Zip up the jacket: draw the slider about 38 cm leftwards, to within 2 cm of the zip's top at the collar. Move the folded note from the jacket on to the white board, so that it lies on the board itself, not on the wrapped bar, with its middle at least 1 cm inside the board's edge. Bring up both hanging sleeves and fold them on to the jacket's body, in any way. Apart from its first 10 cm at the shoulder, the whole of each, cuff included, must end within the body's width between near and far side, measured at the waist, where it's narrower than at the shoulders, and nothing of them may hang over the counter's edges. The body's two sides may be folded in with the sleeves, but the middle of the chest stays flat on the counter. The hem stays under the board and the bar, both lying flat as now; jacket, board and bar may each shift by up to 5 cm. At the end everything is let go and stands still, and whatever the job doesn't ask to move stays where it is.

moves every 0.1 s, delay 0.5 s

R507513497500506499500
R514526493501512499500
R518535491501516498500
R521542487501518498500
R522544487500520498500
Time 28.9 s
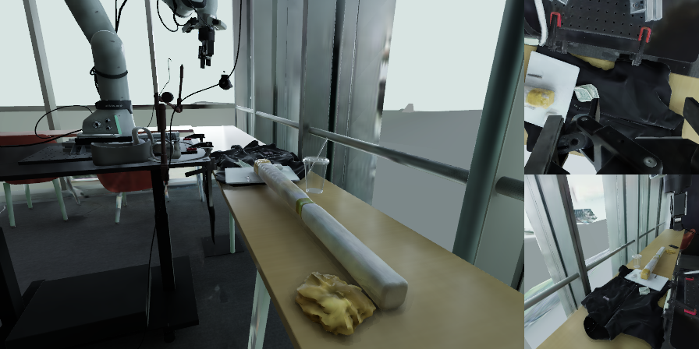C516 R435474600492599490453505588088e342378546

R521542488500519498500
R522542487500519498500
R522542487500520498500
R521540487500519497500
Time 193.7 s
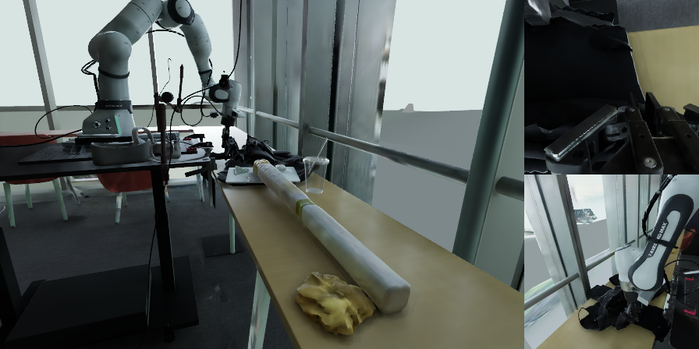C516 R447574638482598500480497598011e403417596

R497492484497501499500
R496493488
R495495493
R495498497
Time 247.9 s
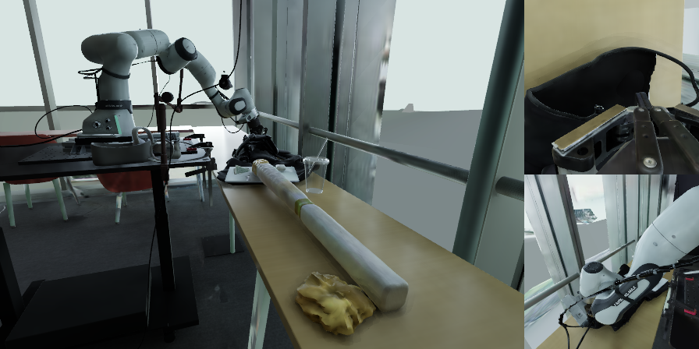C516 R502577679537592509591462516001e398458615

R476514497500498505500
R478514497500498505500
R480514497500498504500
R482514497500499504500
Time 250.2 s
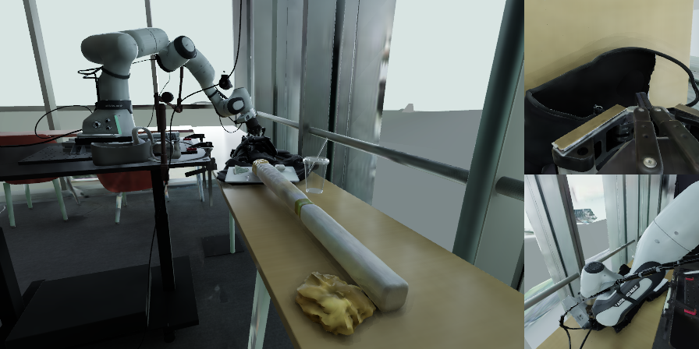C516 R499577680536593509591463517001e397456615

R485518499500496504500
R478521499500495505500
R470521498500494505500
R463520497500493505500
R455520496500493506500
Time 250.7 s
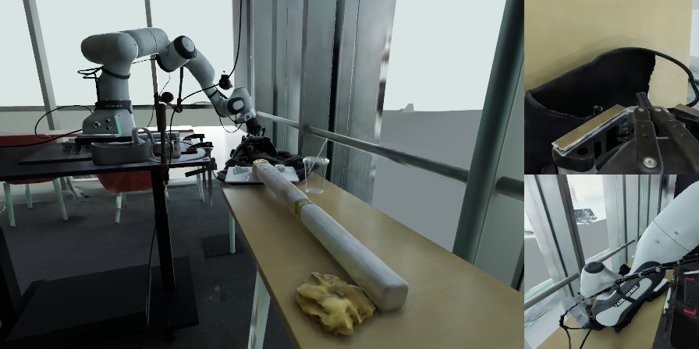C516 R499577680536593509591463517001e397456615

R449519495500493507500
R445520493499493507500
R443521491498493508500
R445521490498493507500
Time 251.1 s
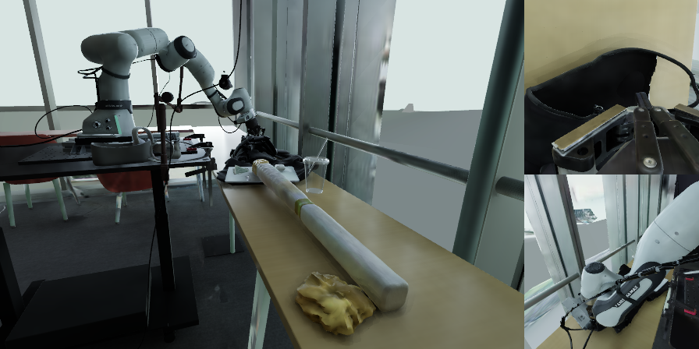C516 R498578680536593511590463521001e397455616

R448520489498494507500
R453519489498495506500
R458517488498496506500
R470505490498499506500
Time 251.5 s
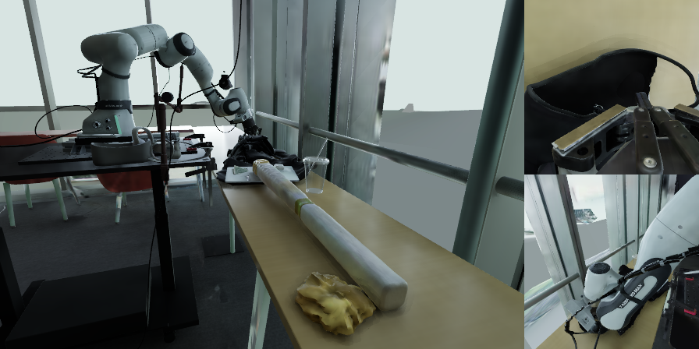C516 R490577680534593514589464527001e396450616

R480493491498500506500
R489481492498502506500
R497470493498502506500
R500472494499502504500
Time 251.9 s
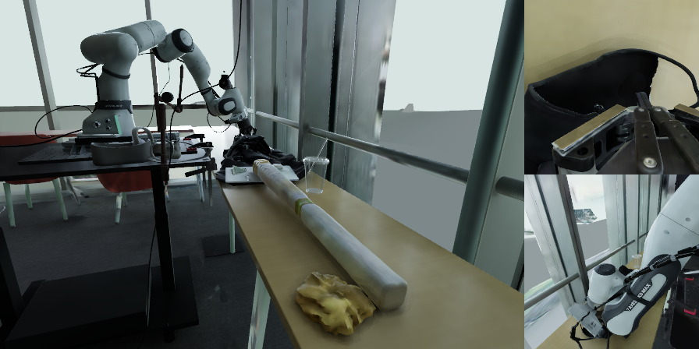C516 R484577680532594515589465530001e394446616

R503476495
R502484495
R501490495
R502493495
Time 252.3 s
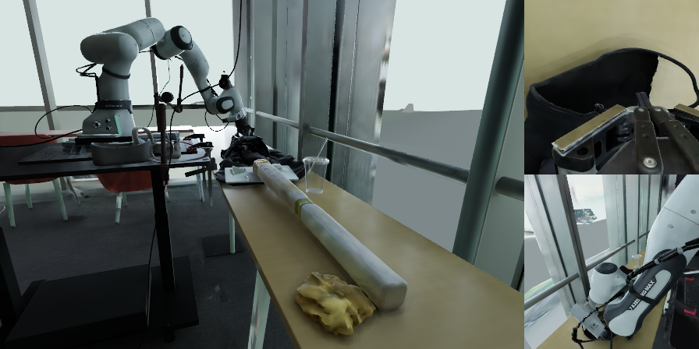C516 R480576679528595513590469530001e393442616

R502493497
R502493498
R501495500
R501497501
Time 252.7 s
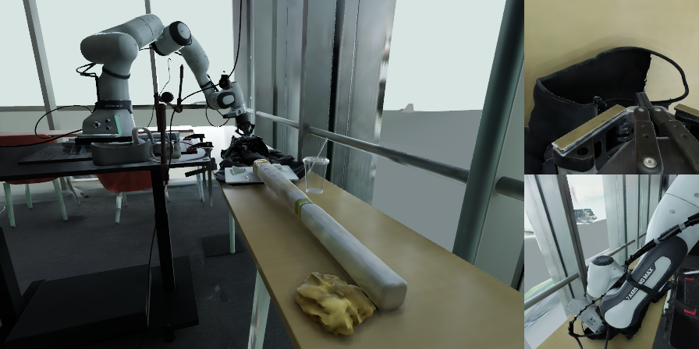C516 R481571679526596513591471530001e393439615

hold
hold
hold
hold
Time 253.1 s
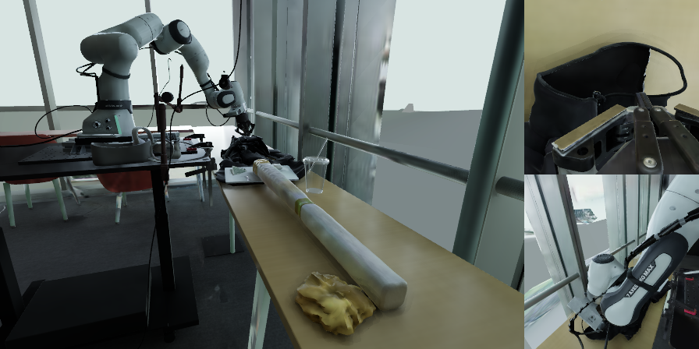C516 R481570678526596513591471529001e393437615

hold
hold
hold
hold
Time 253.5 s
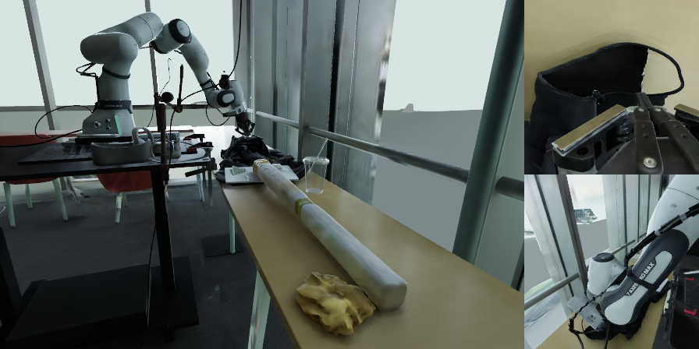C516 R481569678526596513591471529001e393437615

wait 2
R506492499499492500514
R510482497498485500505
R515472496498479501508
R517465495499477502500
R516462494498475503511
R515462493498474502506
R515465491498473502510
R514469490498473502505
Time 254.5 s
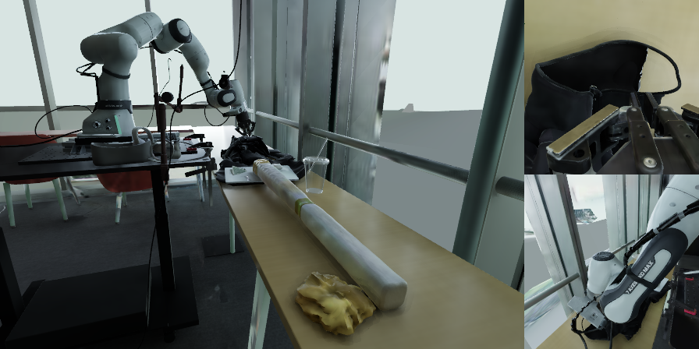C516 R483567678526595514587470540007e394435613

R515475487496474501509
R517478485494475500500
R519482485492476499507
R521485485490476498500
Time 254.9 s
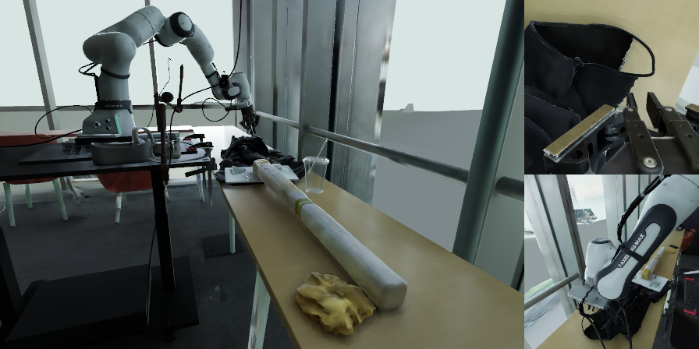C516 R489557676521596518574472561019e400429607

R523489484489476497506
R525491482489476496500
R528494480489477496507
R530496478488477496500
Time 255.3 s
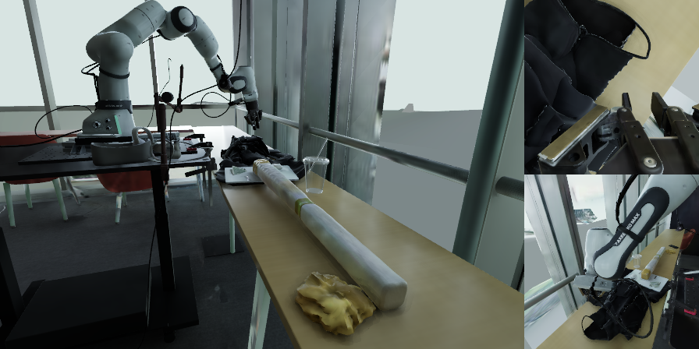C516 R494551671517597518557476579029e404425601

R531498478488477496506
R532500478488477495500
R532503479488477495506
R531506479488477495500
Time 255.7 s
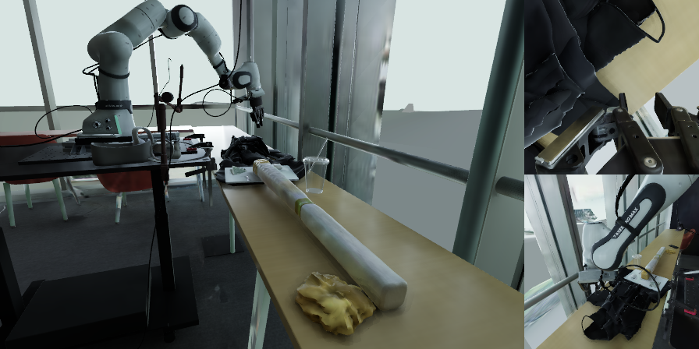C516 R499547666516598512535483592036e406425599

R532510477491478496506
R531513477494480497500
R530513478497483498500
R524510486499488498500
